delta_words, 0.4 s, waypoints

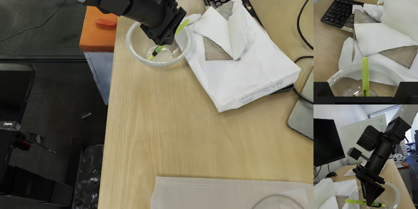R 27 477 447, 61 69 39, 53 1 -85, 36. Camera 542, 0 89 45, 100 0 0

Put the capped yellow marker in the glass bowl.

R left 47 up 94 near 28 tipaway 1 tipright 2 close 1
